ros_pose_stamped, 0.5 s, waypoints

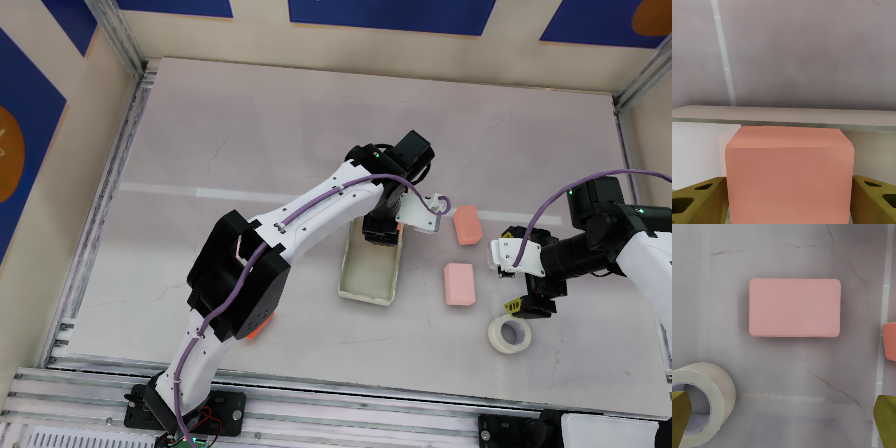R 256 -233 103, -3 41 -91, 100 4 -1, 92. L 369 -29 56, 13 -22 -97, -98 11 -16, 60. Camera 40 59 802, 38 2 -92, 8 -100 1
right_pose: {position: {x: 0.2561, y: -0.2332, z: 0.1028}, orientation: {x: -0.677, y: -0.705, z: -0.140, w: 0.155}}
right_gripper: {position: 0.0915}
left_pose: {position: {x: 0.3695, y: -0.0294, z: 0.0555}, orientation: {x: 0.654, y: -0.746, z: 0.126, w: 0.024}}
left_gripper: {position: 0.0604}

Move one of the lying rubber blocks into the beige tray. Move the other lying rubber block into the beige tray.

left_pose: {position: {x: 0.3742, y: -0.0343, z: 0.0477}, orientation: {x: 0.651, y: -0.747, z: 0.129, w: 0.024}}
left_gripper: {position: 0.0475}
